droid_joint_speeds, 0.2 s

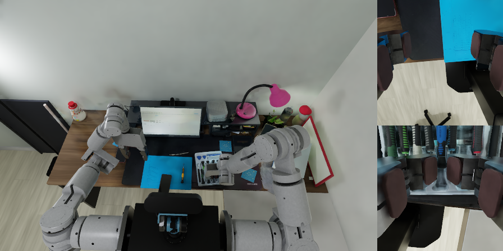R joints 38 104 110 113 114 -11 -99, 397 -197 26, 17 2 -99, 8 -100 0, 22. L joints -150 -89 130 -110 -66 142 -77, 439 271 207, 0 0 -100, -13 -99 0, 98. Camera -104 -39 1334, 57 1 -82, 3 -100 1

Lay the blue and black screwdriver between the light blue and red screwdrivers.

[0.00, 0.00, 0.00, 0.00, 0.00, 0.00, 0.00, 0.79, 0.00, 0.00, 0.00, 0.00, 0.00, 0.00, 0.00, 0.06]
